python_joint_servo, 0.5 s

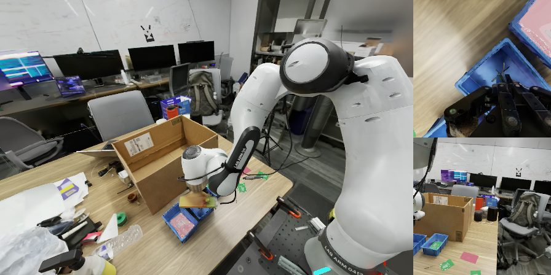R joints -19 38 36 -131 -54 152 102, 450 204 46, -2 1 -100, 65 76 -1, 2. Camera 99 395 738, 65 -47 -59, -62 -79 -5
arm.servo_j([-0.329, 0.659, 0.629, -2.284, -0.942, 2.648, 1.789])
arm.gripper.move(0.002)

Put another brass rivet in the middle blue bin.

arm.servo_j([-0.301, 0.690, 0.603, -2.251, -0.996, 2.650, 1.846])
arm.gripper.move(0.000)
